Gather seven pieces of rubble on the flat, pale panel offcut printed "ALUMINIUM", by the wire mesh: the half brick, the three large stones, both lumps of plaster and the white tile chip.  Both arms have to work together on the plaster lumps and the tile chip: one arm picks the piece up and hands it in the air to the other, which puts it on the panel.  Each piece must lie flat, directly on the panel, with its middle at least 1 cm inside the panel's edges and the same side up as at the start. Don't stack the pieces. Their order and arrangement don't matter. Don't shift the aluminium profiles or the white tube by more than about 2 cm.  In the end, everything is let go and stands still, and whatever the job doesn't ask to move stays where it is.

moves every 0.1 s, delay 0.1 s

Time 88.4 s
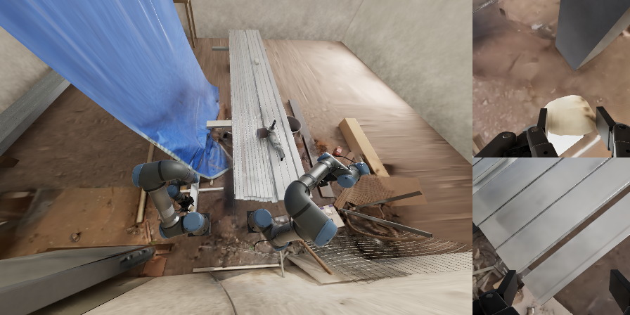C559 R656740351466593514557508582087 L414819311529594480450498414049

R447494542503494503500 L553471557517497495490
R447493541504494503500 L553469556514497493490
R446493540504494502500 L553468556512497492490
R445493539505494502500 L551466556508496492490
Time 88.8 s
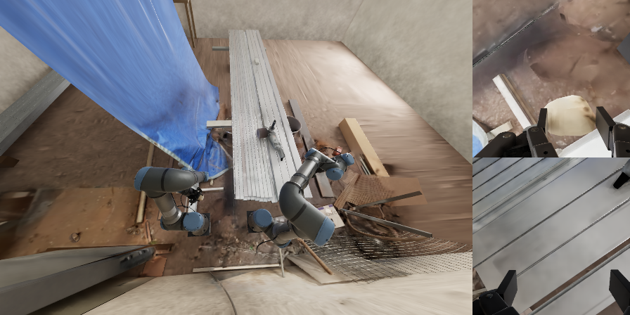C559 R634738368462591516550506586087 L436807334537593502454520414049

R444493538505493502500 L551465556506495492490
R444493537505493503500 L550463556503494492490
R443493537506493502500 L550462556502494492490
R443493536506493502500 L549461555500493493490
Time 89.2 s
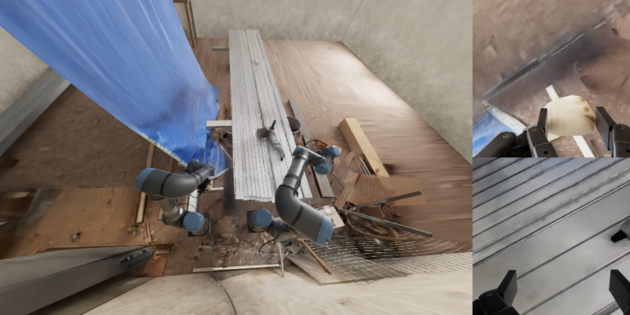C559 R614735382458589518542501591087 L454794355546588511463530412049

R443493535507492502500 L548460554499493494490
R442492534507491503500 L548459553499493495490
R441492534508491503500 L549460552499494495490
R440493532508491502500 L550460551498493496490
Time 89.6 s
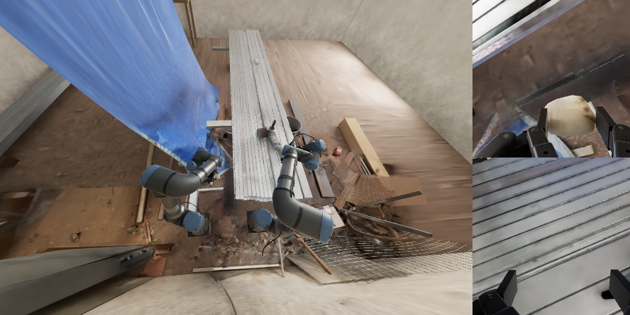C559 R595733393454586521533495594087 L469780372550585514472531409049

R440493531508491502500 L550460551498493496490
R440494529508490502500 L550459550498493496490
R439494529509490503500 L550459549498493496490
R438497527509489503500 L552459548498492497490
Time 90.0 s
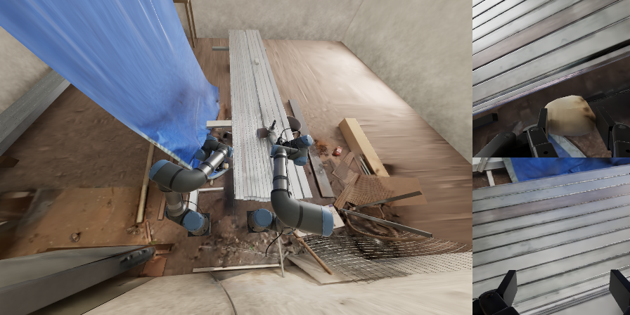C559 R571730405448582525520484597087 L489763393554582517483530406049

R438499526509489503500 L554460547498491497490
R441503523509488502500 L555461544498491496490
R443506521509487502500 L555462541498490496490
R452510516507488502500 L551467535499490496490
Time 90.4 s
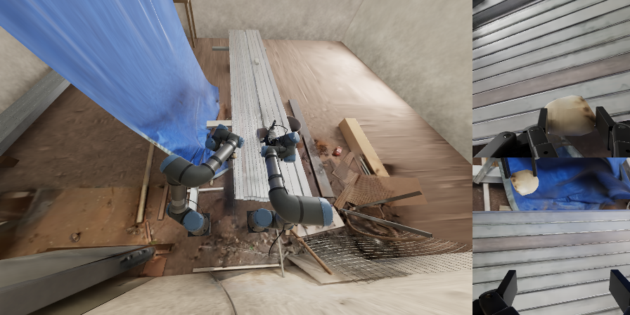C559 R549730414442577526507472596087 L509748409556580521496529404049

R459513512505490501500 L548472531499490497490
R473513507502494501500 L534482521499493497490
R482511505501496500500 L524488514499496498490
R493506502 L510496505
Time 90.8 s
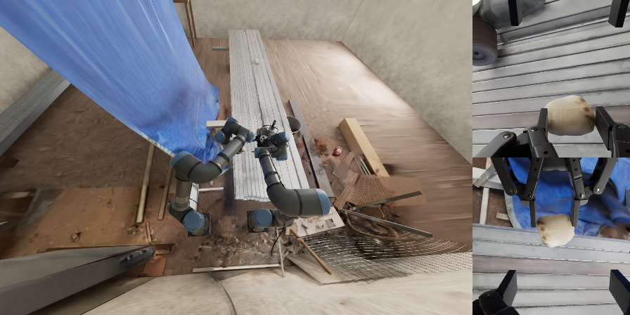C559 R537733417439575524498468595087 L522740418556578526506528404049

R497503501 L506499503
L501502500
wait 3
R496505502
R491509504
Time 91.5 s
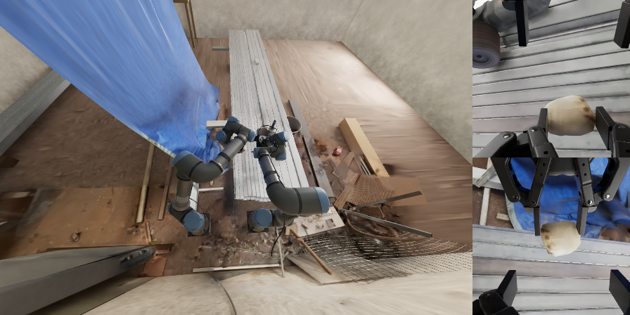C559 R536734418439575524497468595087 L523739418556578526507528404049

R482517507
R477523508
R477522507
R481518505
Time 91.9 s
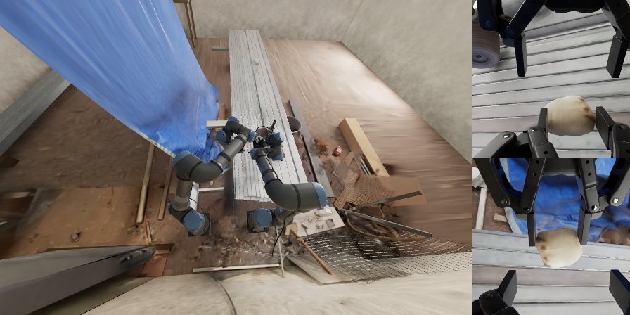C559 R529741420439575524497468595087 L523740418556578526507527404049

R488512503
R491509502
R496505501500500500460
R498503500500500500460
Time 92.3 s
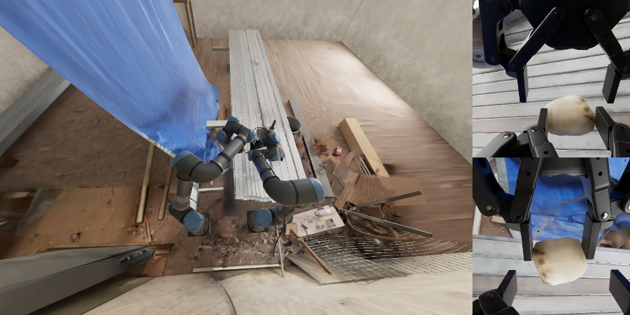C559 R525744421439575524497468595086 L523740418556578526507527404049

R500501500500500500460
R500501500500500500460
R500501500500500500460
R500500500500500500460
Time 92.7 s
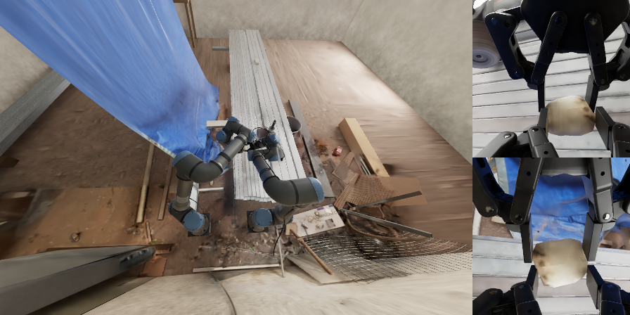C559 R525745421439575524497468595049 L523740418556578526507528404048

R500500500500500500460
R500500500500500500460
L500499500500500500527
L500499500500500500527
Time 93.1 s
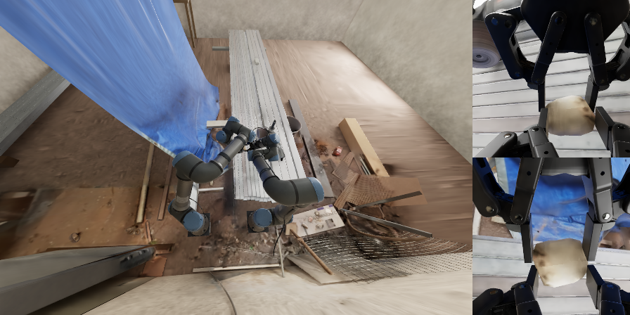C559 R525745421439575524497468595049 L523740418556578526507528404048

L500499500500500500527
R500500500500500500460 L500499500500500500522
R500500500500500500470 L499498500500500500509
R500500500500500500486 L498497499
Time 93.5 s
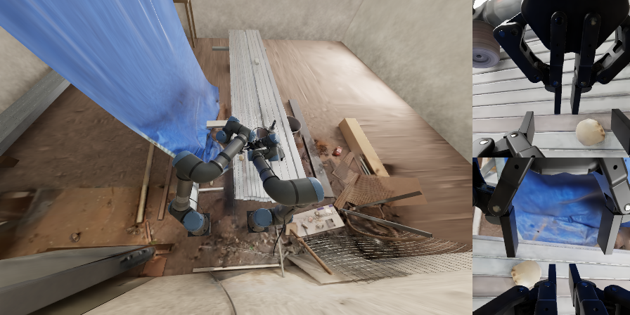C559 R525745421439575524497468595005 L523739418556578526507527404075

R500500500500500500495 L500500500
hold
hold
hold
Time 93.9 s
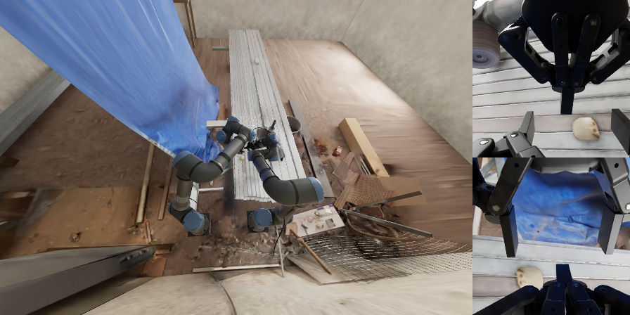C559 R525745421439575524497468595000 L523739418556578526507527404075

hold
R502498499 L495495498
R504496499 L490491496
R510491497 L485488495502505503500
R514485497 L485488495505509505500
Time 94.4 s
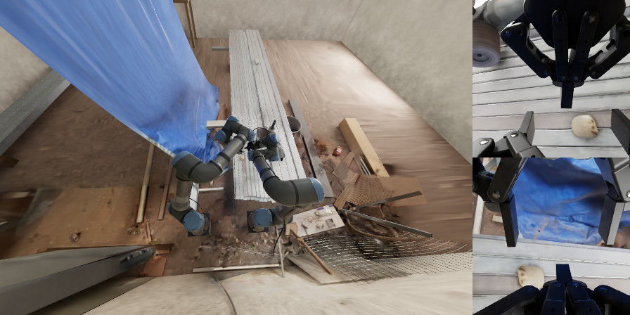C559 R527744421439576524497468595000 L521737417556579526505528404075

R517483495500501501540 L489495497510519510500
R516484494500502501540 L493503499513525513500
R518489486500505504540 L496508502515531516500
R519492480500508506540 L498511502515533516500
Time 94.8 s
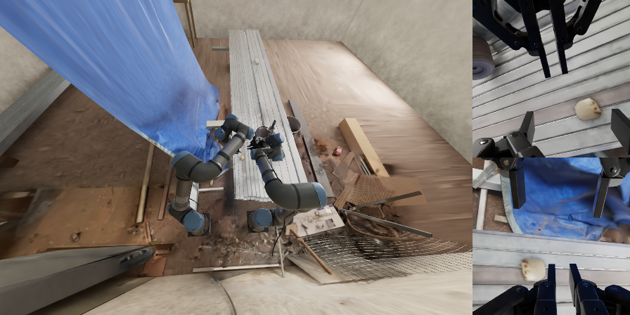C559 R533739418438575525500468595029 L517737417551583522473539412075

R523496470501512509540 L499512502514534516513
R524497465502514511540 L500513502513535516513
R526499459503514512527 L500513502512535515512
R525500458504514512514 L500513502511536515500
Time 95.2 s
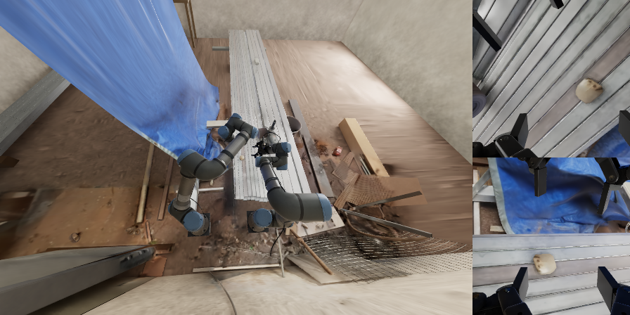C559 R541739406434566536519468593081 L517742417541590516431542441087

R523500460504513510500 L500513502511536514500
R520500464504512509500 L501513502510537514500
R516499471504509506500 L501514502509537512500
R513499476504507505500 L500513502508537512500
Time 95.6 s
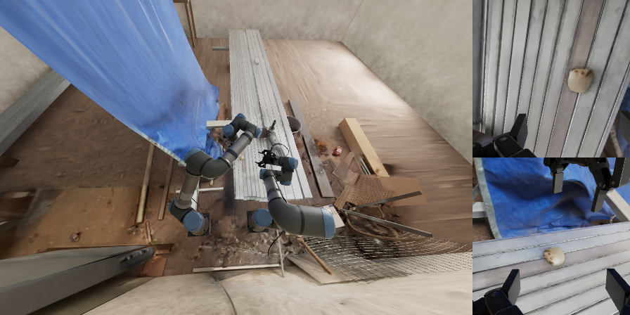C559 R549739393433556549537467587082 L518747418532594511407533484087

R508498484503505503500 L500514502507537511500
R505499490501503502500 L500513502507538512500
R502499496 L501514502506539511500
R502499498 L501513501505539510500
